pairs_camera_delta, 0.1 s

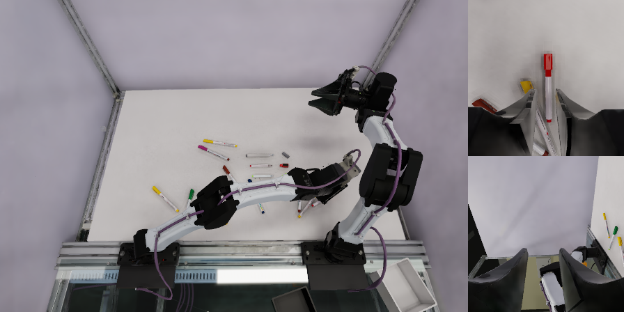R 251 -184 849, -93 -31 21, 1 55 84, 38. L 328 122 951, 66 5 75, 47 75 -46, 23. Camera 960, -2 -50 -87

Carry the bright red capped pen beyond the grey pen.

R: position x=+0 y=+0 z=+0 grip=+1 | L: position x=+7 y=+18 z=+32 rotation rx=-0.9 ry=-2.5 rz=+0.3 grip=-1
